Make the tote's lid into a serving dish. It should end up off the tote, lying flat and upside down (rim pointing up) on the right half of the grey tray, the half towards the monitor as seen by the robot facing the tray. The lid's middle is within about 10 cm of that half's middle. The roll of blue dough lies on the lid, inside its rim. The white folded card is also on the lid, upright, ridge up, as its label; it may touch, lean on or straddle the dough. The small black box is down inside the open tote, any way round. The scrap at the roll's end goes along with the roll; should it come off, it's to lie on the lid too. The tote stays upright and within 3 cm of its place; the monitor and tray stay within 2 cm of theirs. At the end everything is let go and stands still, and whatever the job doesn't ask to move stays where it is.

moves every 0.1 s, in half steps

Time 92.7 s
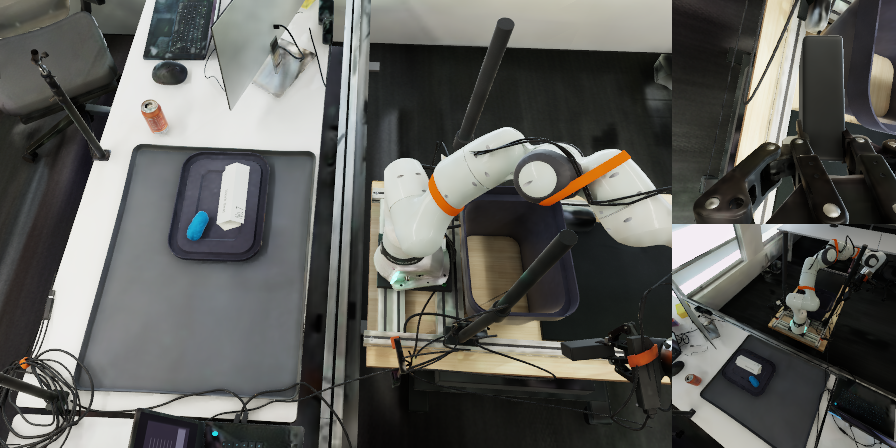C563 R655798322464587533484459590027e608718391

R454382602543488479490
R451406618536492480490
R446446642527500486490
R441476662521504492490
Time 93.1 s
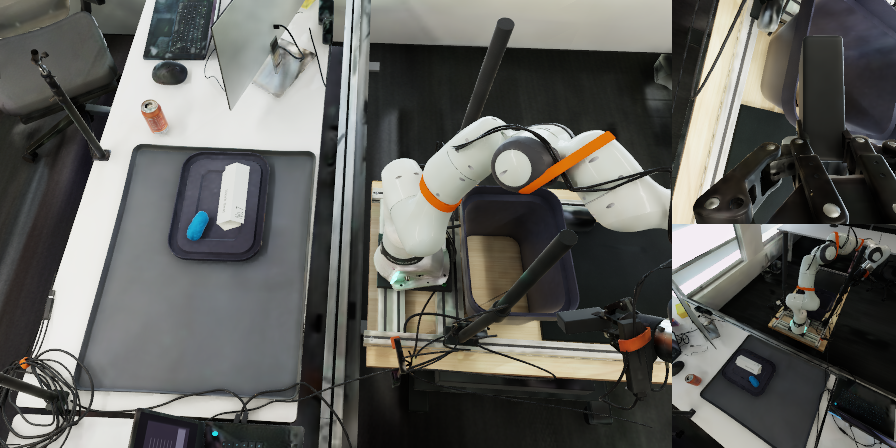C563 R647783336469583546479447582027e595706394

R445516677514514502490
R451546683507520508490
R459578675501528516490
R462596668499534521490
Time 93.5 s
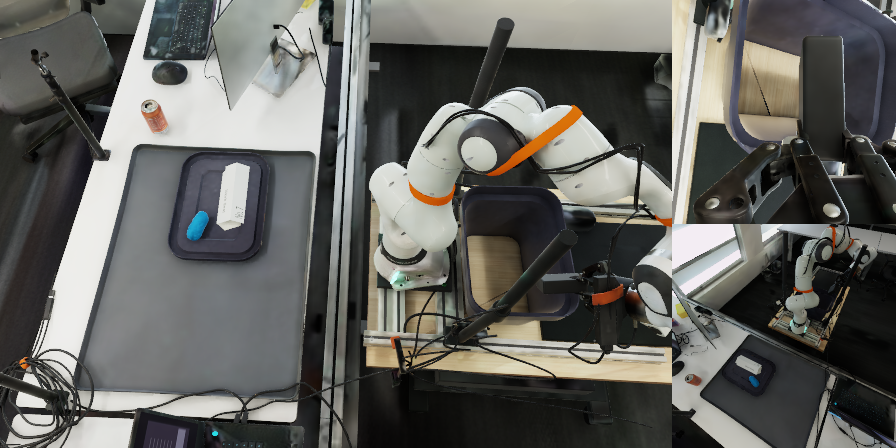C563 R641786356468582548490446584027e580697400

R465610649496540527490
R465618634493546530490
R464624609488550530490
R464626589481554531490
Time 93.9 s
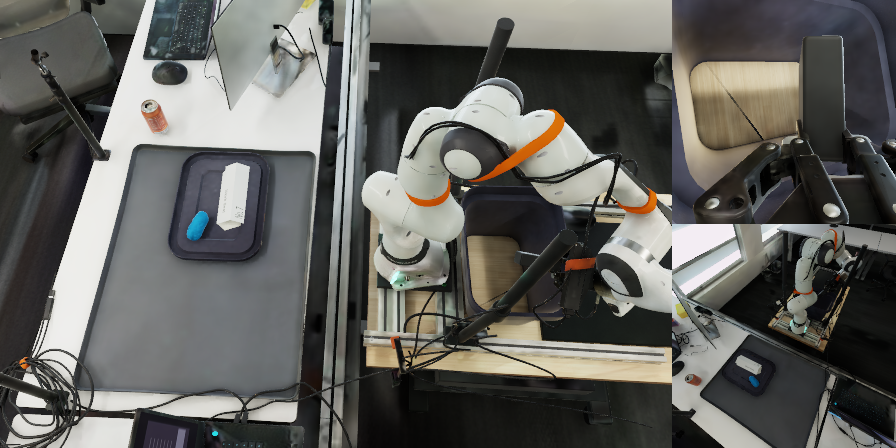C563 R635801375466579551516452586027e569693398

R463624569473560529490
R458624551467562527490
R454628531460562523490
R451634519456560519490
